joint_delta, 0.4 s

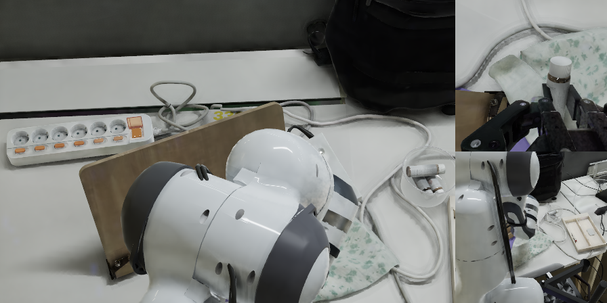R joints -15 14 -19 -140 -88 173 -57, 454 -261 130, 26 -41 -87, -92 -37 -11, 22. Camera -204 -44 1365, 55 -3 -83, -6 -100 0

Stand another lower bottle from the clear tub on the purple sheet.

R589384539377225326812478
